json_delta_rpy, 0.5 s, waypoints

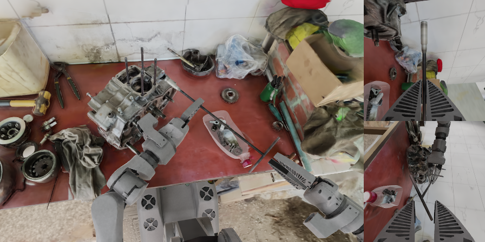R 248 -241 225, 80 59 -10, 2 14 99, 47. L 466 -41 238, 70 -71 -8, -2 -13 99, 8. Camera 109 116 830, 45 -13 -88, -15 -99 8

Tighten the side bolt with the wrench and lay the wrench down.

{"right": {"position": {"x": -22.0, "y": 28.9, "z": -7.5}, "rotation": {"roll": -0.3, "pitch": -7.0, "yaw": 5.5}, "grip": 0.41}, "left": {"position": {"x": -18.0, "y": 18.8, "z": -21.8}, "rotation": {"roll": -5.2, "pitch": 4.0, "yaw": -3.1}, "grip": 0.00}}
